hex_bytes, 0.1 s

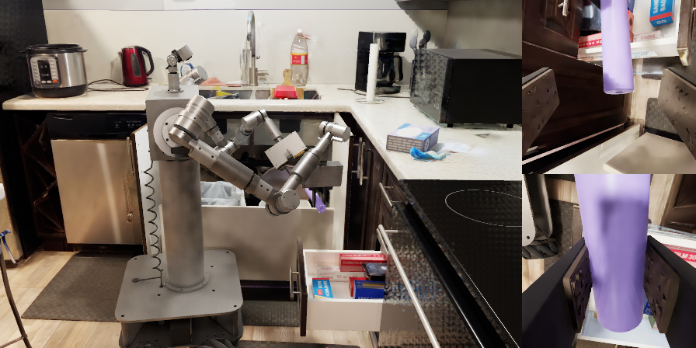R 217 696 1587, -2 100 9, 99 0 14, 27. L 166 631 1715, 54 72 -43, -82 57 -7, 66. Camera 1390, 0 34 94, 100 0 0

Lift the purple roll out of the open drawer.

800800800800800800C9E80C8258748077C67EB2B7
